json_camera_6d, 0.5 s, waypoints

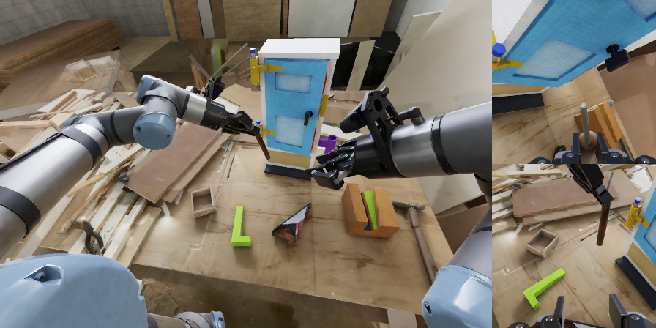R 153 4 440, -44 13 89, 69 -58 43, 45. L 26 -102 625, 86 24 45, 49 -13 -86, 18. Camera 734, -10 -67 -74
{"right": {"position": [0.153, 0.004, 0.440], "rotation": [-0.576, -0.800, -0.168, 0.686, -0.584, 0.433], "gripper": 0.045}, "left": {"position": [0.026, -0.102, 0.625], "rotation": [0.154, -0.962, 0.226, 0.486, -0.125, -0.865], "gripper": 0.018}}

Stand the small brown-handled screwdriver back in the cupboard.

{"right": {"position": [0.150, 0.004, 0.436], "rotation": [-0.588, -0.793, -0.157, 0.679, -0.590, 0.438], "gripper": 0.045}, "left": {"position": [0.054, -0.030, 0.546], "rotation": [-0.106, -0.550, 0.829, 0.357, -0.799, -0.484], "gripper": 0.000}}
